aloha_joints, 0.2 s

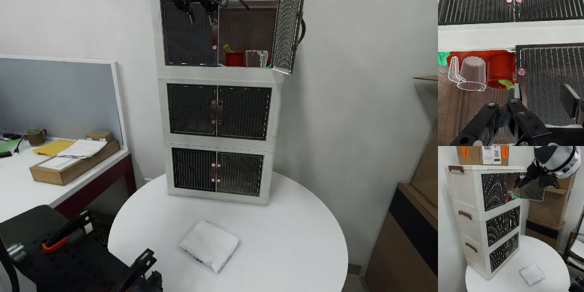R joints 21 -20 -17 -137 28 165 -40, 603 36 710, 74 24 -63, -31 95 1, 49. Camera 24 -371 624, 79 47 -40, 51 -86 2
[0.364, -0.353, -0.294, -2.392, 0.485, 2.874, -0.696, 0.56]

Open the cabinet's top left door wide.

[0.382, -0.335, -0.310, -2.370, 0.506, 2.885, -0.719, 0.56]
